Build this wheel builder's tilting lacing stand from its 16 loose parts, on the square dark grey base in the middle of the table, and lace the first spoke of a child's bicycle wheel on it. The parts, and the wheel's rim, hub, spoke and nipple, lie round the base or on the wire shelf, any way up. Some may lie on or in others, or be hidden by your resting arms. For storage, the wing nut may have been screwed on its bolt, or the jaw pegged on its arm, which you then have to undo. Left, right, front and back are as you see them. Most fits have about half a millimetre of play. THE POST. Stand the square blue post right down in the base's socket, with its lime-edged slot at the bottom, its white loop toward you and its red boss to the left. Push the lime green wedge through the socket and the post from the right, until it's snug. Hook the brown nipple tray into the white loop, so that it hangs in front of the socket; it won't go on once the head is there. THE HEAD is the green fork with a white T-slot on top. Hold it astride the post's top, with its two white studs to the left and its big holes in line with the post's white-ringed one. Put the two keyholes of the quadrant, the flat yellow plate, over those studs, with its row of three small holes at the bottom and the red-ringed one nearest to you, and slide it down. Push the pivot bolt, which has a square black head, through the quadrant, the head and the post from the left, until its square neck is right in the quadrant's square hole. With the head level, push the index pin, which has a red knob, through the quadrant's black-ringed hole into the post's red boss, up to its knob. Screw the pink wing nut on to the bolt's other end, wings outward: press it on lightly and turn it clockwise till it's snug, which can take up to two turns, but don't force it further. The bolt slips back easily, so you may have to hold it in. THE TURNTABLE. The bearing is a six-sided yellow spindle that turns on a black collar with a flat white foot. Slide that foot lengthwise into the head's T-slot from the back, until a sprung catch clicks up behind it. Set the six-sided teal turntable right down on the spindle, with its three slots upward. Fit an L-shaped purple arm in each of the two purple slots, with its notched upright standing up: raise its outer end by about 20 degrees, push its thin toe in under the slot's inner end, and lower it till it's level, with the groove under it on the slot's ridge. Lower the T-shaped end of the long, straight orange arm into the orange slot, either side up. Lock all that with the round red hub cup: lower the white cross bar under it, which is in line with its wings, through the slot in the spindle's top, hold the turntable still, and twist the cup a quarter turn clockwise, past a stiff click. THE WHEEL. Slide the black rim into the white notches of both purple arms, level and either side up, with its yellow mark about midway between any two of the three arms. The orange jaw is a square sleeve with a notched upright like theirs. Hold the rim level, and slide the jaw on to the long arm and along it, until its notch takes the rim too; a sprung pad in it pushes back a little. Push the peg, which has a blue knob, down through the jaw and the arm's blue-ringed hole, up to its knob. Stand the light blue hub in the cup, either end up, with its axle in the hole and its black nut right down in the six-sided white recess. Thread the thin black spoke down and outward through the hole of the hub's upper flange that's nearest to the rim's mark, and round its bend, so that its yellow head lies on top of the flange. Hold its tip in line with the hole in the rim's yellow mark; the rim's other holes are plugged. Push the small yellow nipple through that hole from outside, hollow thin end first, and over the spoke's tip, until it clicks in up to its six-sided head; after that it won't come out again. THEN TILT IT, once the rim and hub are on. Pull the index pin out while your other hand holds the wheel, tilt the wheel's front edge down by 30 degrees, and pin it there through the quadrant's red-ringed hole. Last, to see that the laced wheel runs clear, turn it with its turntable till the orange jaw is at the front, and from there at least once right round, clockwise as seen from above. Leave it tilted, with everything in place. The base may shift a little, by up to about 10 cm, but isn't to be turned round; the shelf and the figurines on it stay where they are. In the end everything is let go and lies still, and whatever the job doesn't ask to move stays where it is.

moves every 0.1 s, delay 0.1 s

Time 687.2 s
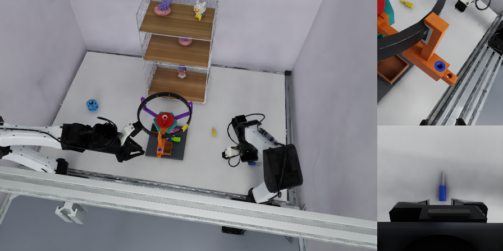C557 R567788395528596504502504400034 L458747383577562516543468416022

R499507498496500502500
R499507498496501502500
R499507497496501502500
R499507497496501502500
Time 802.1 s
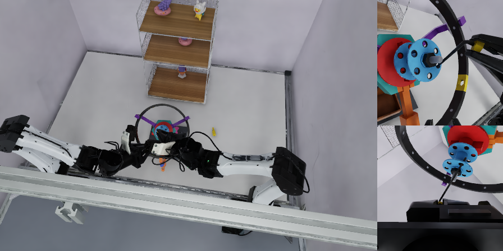C557 R472733396433517572469582452008 L467746388576526559563448442014

R503509504
R503509504
R503510504
R503509504500501499493
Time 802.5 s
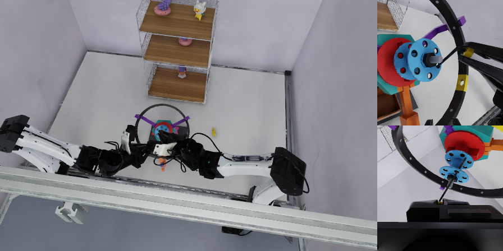C557 R473736396433517572469582452008 L467746388576526559563448442014

R502509504
R501507503
R502509503
R502512504
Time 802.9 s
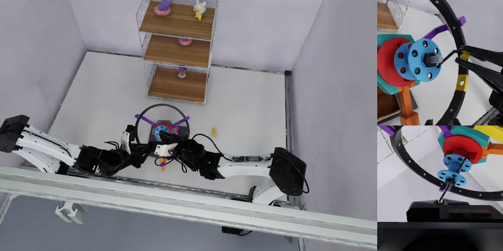C557 R474737397433516572468582452008 L467746388576526559563448442014

R502512504
R501510503
R499507503
R499506502
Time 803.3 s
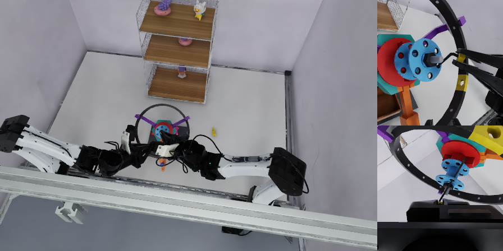C557 R475739397433516573468582452008 L467746388576526559563448442014

R499506502
R499506502
R499506502
R499505502
R499503501
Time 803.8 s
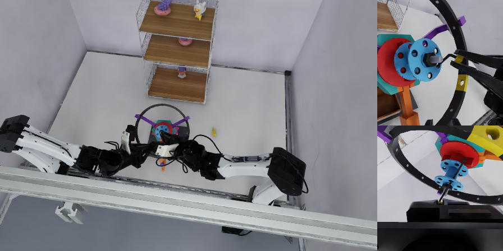C557 R475740397433517573468582452008 L467746388576526559563448442014

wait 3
R501503501498501499493
R502505501497501498493
R502507502497502497493
R503508502496502497493
R503508503496503497493
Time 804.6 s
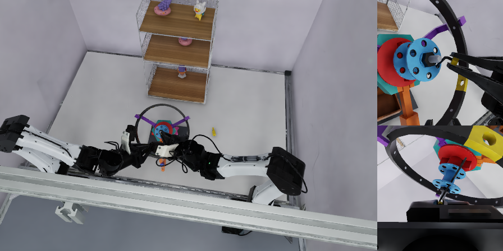C557 R475741398434518573470582452008 L467746388576526559563448442014

R504509503496503498493
R504508503496503498493
R504509503495503498493
R505509503495503497493
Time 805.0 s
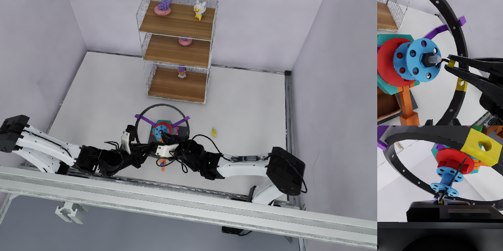C557 R475742398435520573471582451008 L467746388576526559563448442014

R505509503495504497493
R504507503496503498493
R503504502497503499493
R502503502497502499493
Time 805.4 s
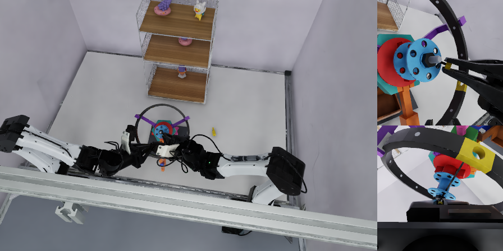C557 R476744399436523573472581449008 L467746388576526559563448442014

R501502502497502499493
R501502502498502499493
R501501501498502500493
hold
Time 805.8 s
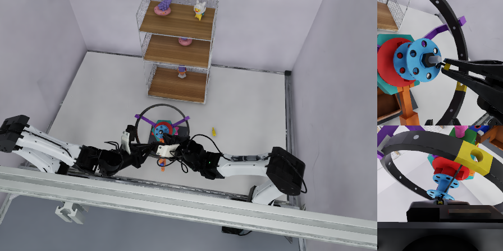C557 R477745399437524574472581449008 L467746388576526559563448442014

hold
R499498501
R499497500
R499497500
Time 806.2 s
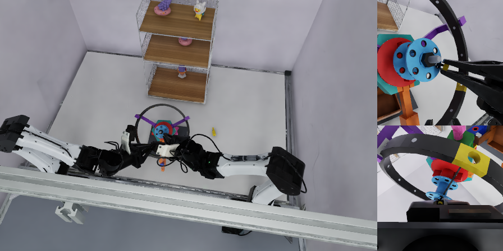C557 R477746399438526574471580448008 L467746388576526559563448442014

R500497500
R500497500
R500497500
R500497500
R499497500
R500497500
R499497500
R500498500
R500498500
R500498500
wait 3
R499498500
R500499500500500500514
R500499500500500500510
R503499497500500499509
R506498493
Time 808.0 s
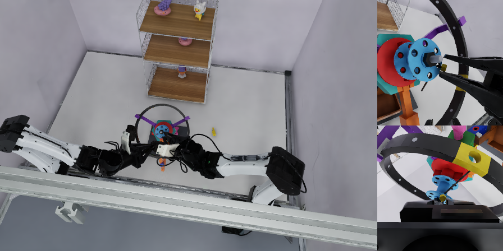C557 R477746399438526574471580448018 L467746388576526559563448442014

R509497490
R513498489
R515503487499501497500
R515510487498501495500
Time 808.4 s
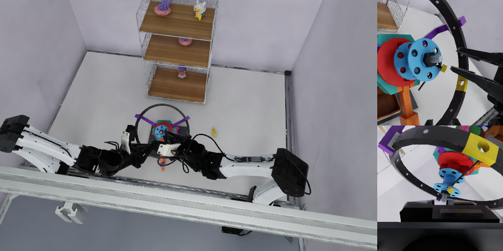C557 R478740397437522574468580450018 L467746388576526559563448442014

R515517487497501494500
R514520489497501493500
R514521490497501494500
R513520490497501494500
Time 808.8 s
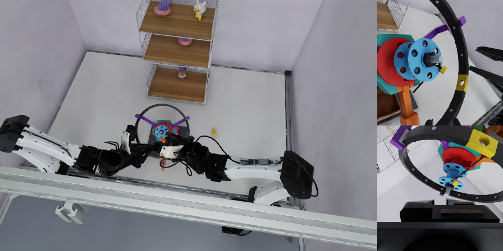C557 R480738394437520575467580450018 L467746388576526559563448442014

R513519490496501495500
R512518491496501495500
R510520494496501495500
R509522496497501494500
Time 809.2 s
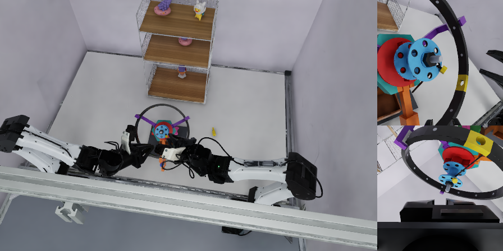C557 R482737392436520575467580450018 L467746388576526559563448442014

R507524498497501493500
R507523498497500493500
R506522498497500494500
R506522497497500494500
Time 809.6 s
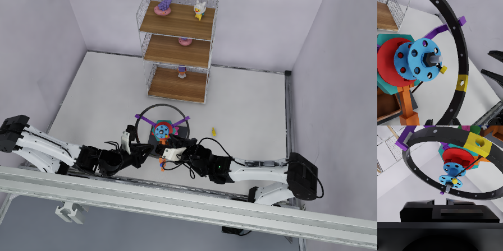C557 R482737392437520575467580450018 L467746388576526559563448442014

R505519497497500495500
R503511498498500497500
R501504499
hold
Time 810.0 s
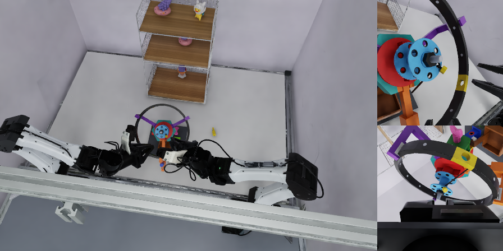C557 R484742391438526574471581448018 L467746388576526559563448442014

hold
hold
R502492513499506502520
R505484527497511504520
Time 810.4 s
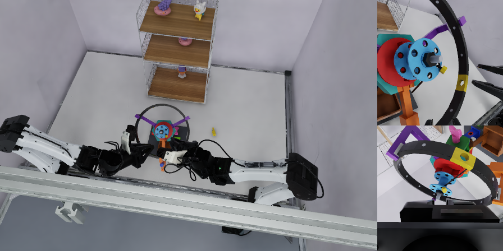C557 R484743391438526574471580448021 L467746388576526559563448442014

R506478536496515505513
R509467549496520507500
R511463555496523508500
R517462560496525509500
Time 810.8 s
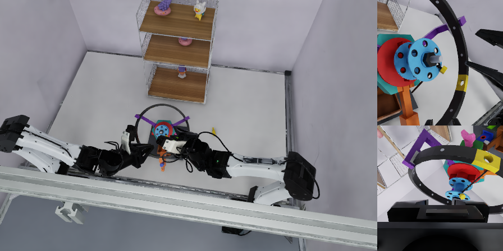C557 R486737401448526581461577450037 L467746388576526559563448442014

R521462561497526509500
R526463559497526509500
R528463558498525509500
R529467551498523509500
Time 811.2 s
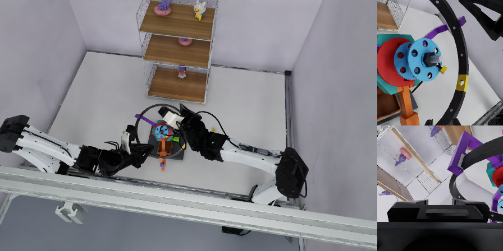C557 R491725419467524591442571460037 L467746388576526559563448442014

R529472545498520508500
R527477539498518507500
R527482538498517508500
R528486540497516509500
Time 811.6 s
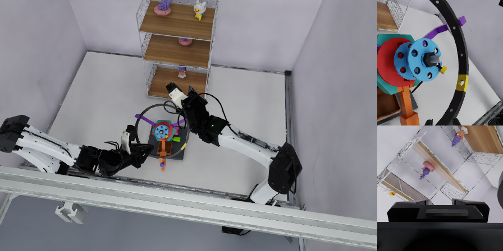C557 R499716432484523596429565472037 L467746388576526559563448442014

R526490536497514509500
R521508529494510509500
R514524521491505510500
R509535516489502510500
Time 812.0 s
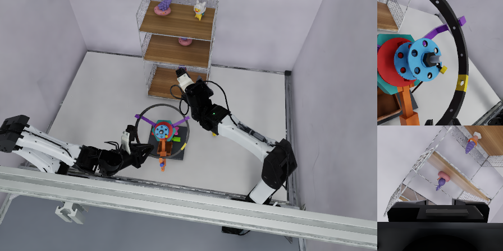C557 R507715442495526597420558481037 L467746388576526559563448442014

R507545512486500509500
R506554508485499508500
R506558505484499507500
R507558502483499507500
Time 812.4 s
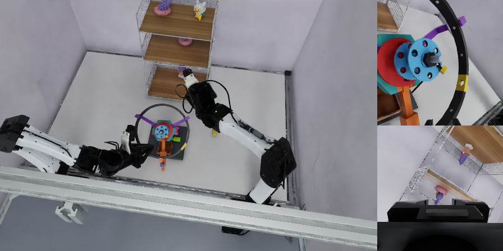C557 R511728445495537593415547476037 L467746388576526559563448442014

R507556500483500508500
R508555499483500508500
R510555496483501508500
R511555494483502508500
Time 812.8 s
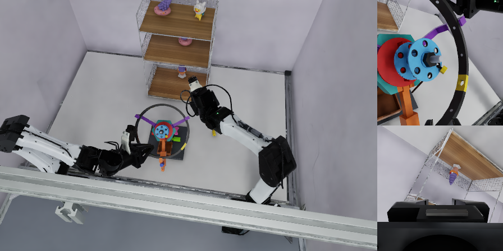C557 R514740444494549587412539472037 L467746388576526559563448442014

R512554493483503508500
R512553491483504509500
R513552489482504509500
R513550488482504509500
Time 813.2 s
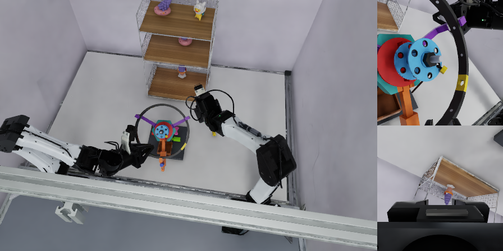C557 R518755441493561579409528471037 L467746388576526559563448442014

R513549485482505509500
R514549483482506509500
R513546483483505508500
R514546482483506508500
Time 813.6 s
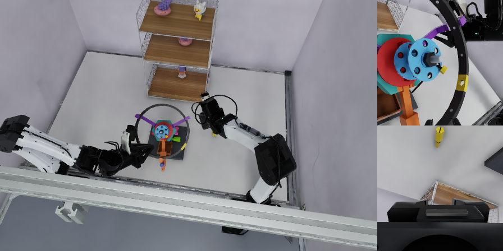C557 R523767437492572569405516473037 L467746388576526559563448442014

R514543483484506508500
R513540483485506507500
R510537487487505505500
R507532491489504504500
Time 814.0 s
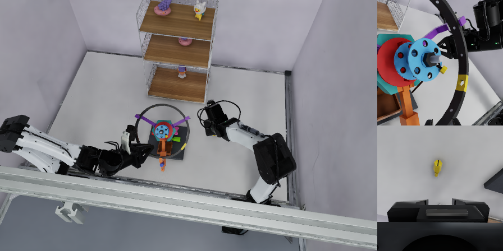C557 R528778432492580560403507478037 L467746388576526559563448442014

R506528494491503503500
R505523496493502503500
R504519498495502503500
R503515500496501503500
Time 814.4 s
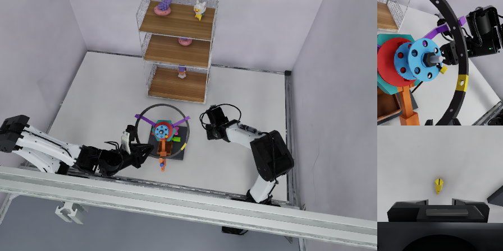C557 R530786429493584553402504481037 L467746388576526559563448442014

R502514501497501502500
R503514501497501502500
R502514500497501502500
R503513501497501502500
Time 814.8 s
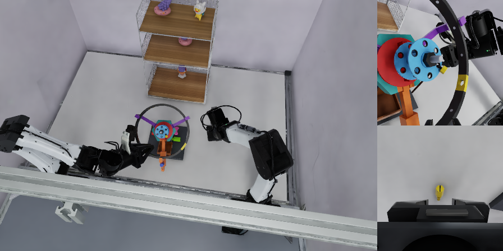C557 R530789428493586551402502482037 L467746388576526559563448442014

R502510502498501502500
R501507503
R500506502
R500505502
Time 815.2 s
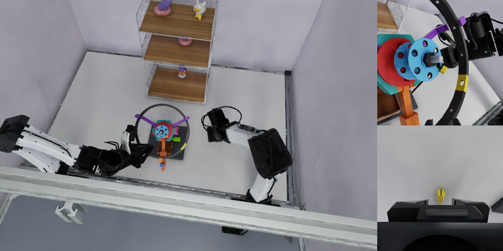C557 R531790428493586550401501483037 L467746388576526559563448442014

R500505502
R501505502
R501505502
R500503501
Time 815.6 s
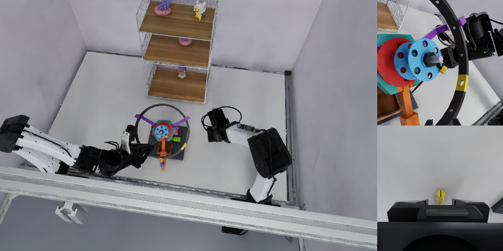C557 R531791428492587550401500484037 L467746388576526559563448442014

hold
hold
hold
hold
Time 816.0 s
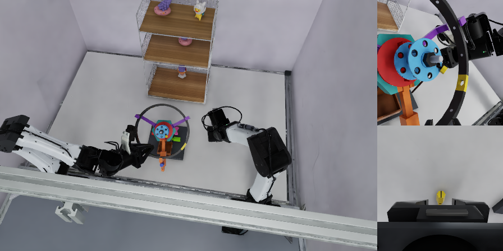C557 R531791428492586550401500484037 L467746388576526559563448442014

hold
R499505504
R498509508
R498512510
R497509512502499500500
R497501512503499501500
R497499511503499501500
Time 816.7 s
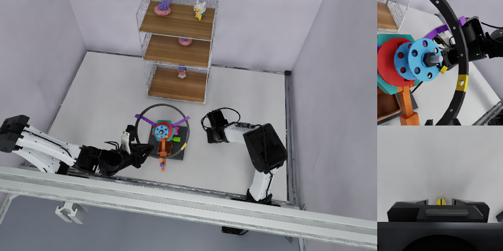C557 R531796429493588548401500484037 L467746388576526559563448442014

R498500510
R499503509
R499504509
R499503509
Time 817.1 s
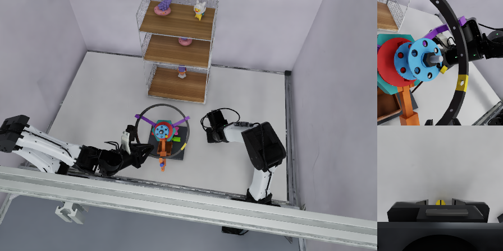C557 R530798430492587548401500483037 L467746388576526559563448442014

R499500508
R499498506
R500499504
R500498504
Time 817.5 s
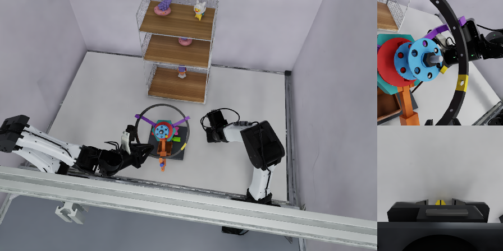C557 R530799432491587549401500483037 L467746388576526559563448442014

R500499504
R500498503
R500498503
R500498503
R500499503
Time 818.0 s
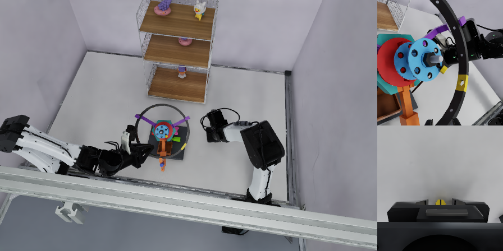C557 R530799432491587549401500483037 L467746388576526559563448442014

R500499503
R500499502
hold
hold
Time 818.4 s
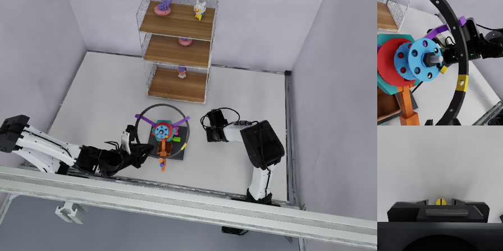C557 R530799433491587549401500483037 L467746388576526559563448442014

hold
R500499500499500499463
R500499500499500499463
R500499500499500499480
R501500499500500500486
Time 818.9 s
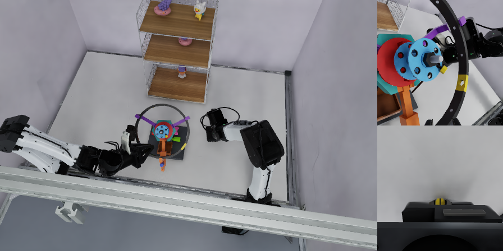C557 R530799433491587549402500483015 L467746388576526559563448442014

R501500498500500500486
R501500499500500500486
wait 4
R498484492498497500490
R496468485495494501490
R486454476497487505490
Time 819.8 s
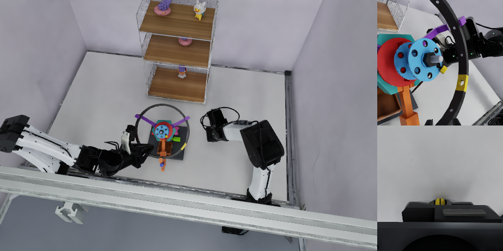C557 R530798432492588547402501482015 L467746388576526559563448442014

R474444473500481510490
R468451465501476512490
R467463457499473512490
R469475452498472511490
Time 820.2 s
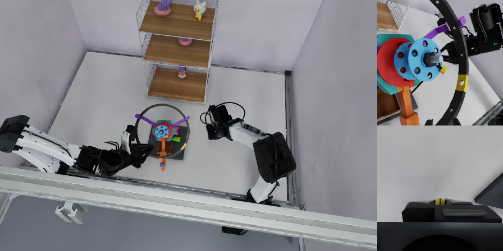C557 R526782426478585548405494468015 L467746388576526559563448442014

R473483448497473510490
R480491458497479507490
R481490459498479508490
R481488457499478508490
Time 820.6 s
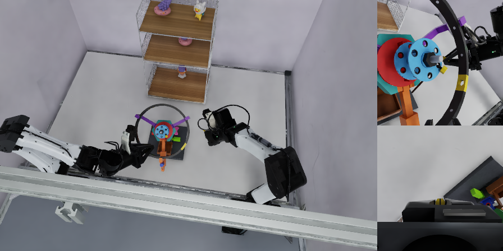C557 R520774415461582542415486449015 L467746388576526559563448442014

R484492462498481507490
R483488459500480508490
R483488457500479509490
R486494462499482507490
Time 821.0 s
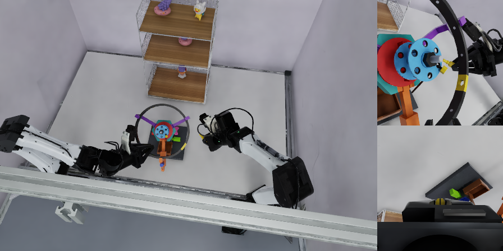C557 R517770406450578537426483436015 L467746388576526559563448442014

R486490459500481508490
R487490461500481509490
R489494463499483507490
R488493465500483507490
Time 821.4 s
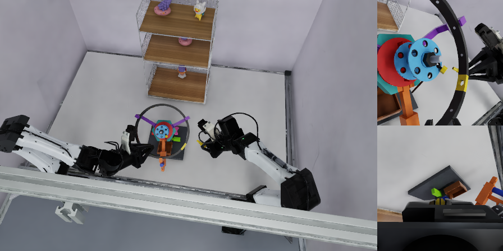C557 R515765397440573531437480425015 L467746388576526559563448442014

R487495470500485507490
R488497471499486506490
R489497474499488506490
R490498479499490505490
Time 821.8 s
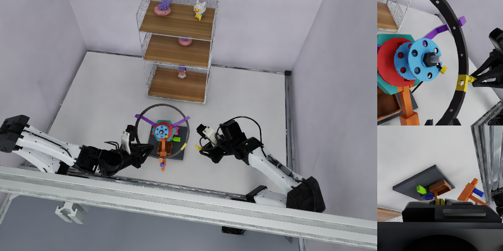C557 R512762390433569526447479418015 L467746388576526559563448442014

R490499483498491504490
R489500487498492503490
R487499489498493503490
R486498491498493503490
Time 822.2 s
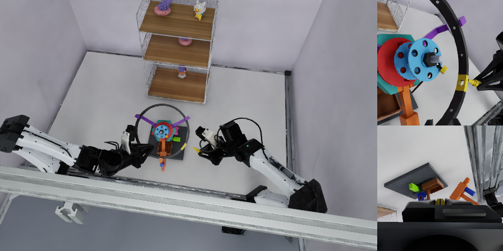C557 R511761388430568523451479415015 L467746388576526559563448442014

R485496493499494503490
R487495495499495503490
R489493496500496504490
R491491498500497504490
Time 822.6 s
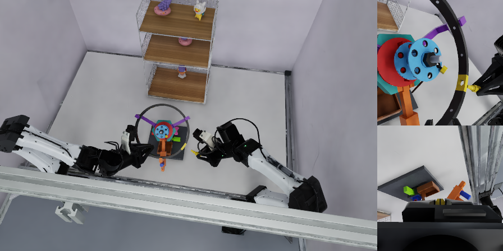C557 R509763386430569520454478414015 L467746388576526559563448442014

R491491499501497504490
R491491499501497504490
R491491499501497504490
R492491499501498504490
R493492500501498504490
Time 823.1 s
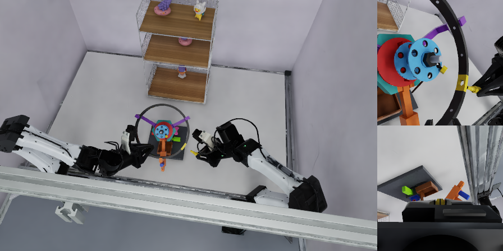C557 R509762385429568519455478413015 L467746388576526559563448442014

R495494500
R498497501
hold
hold
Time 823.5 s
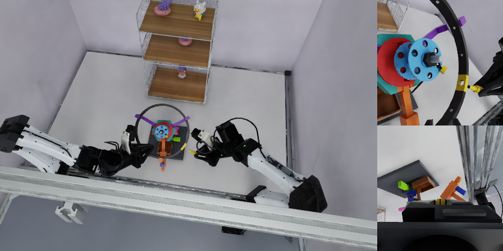C557 R507760385427566518458477412015 L467746388576526559563448442014

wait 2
L504500500505501507500
L508500500509502513500
L511499500513503519500
L513496500516504521500
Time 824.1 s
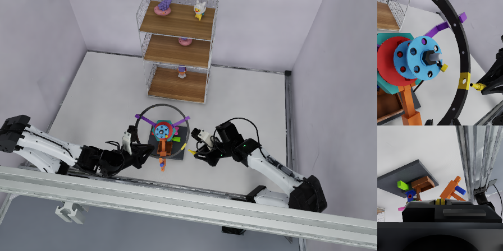C557 R507760385427566518458477412015 L468746387575529560566455440014

L511497500517504523527
L509499501518505524527
L508500502519505525517
L507500503519505525500
